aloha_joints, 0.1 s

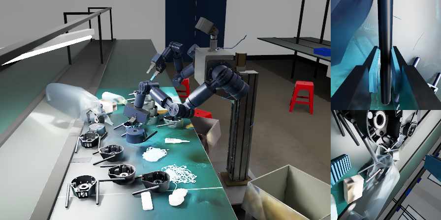R joints 132 -53 93 130 70 -109 81, 360 -430 335, 60 43 -67, 32 64 70, 92. L joints -130 -113 144 -65 -14 91 -119, 505 55 103, 23 -14 -96, 83 -49 27, 12. Camera 490 1835 884, -10 -93 -34, -99 11 0
[-2.267, -1.967, 2.521, -1.128, -0.238, 1.583, -2.078, 0.13, 2.301, -0.921, 1.618, 2.277, 1.224, -1.896, 1.421, 1.00]

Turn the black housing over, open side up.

[-2.271, -1.970, 2.523, -1.143, -0.238, 1.604, -2.086, 0.00, 2.300, -0.927, 1.627, 2.276, 1.224, -1.890, 1.420, 1.00]
